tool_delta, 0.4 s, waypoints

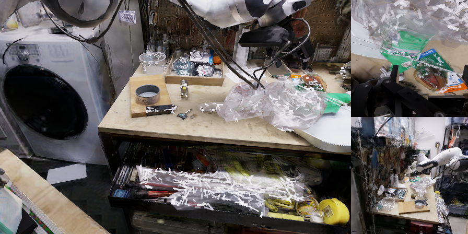R 358 310 667, 51 86 -4, -47 31 83, 88. Camera 451, -1 60 80, 100 2 0

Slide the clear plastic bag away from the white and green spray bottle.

R492522563504490498500
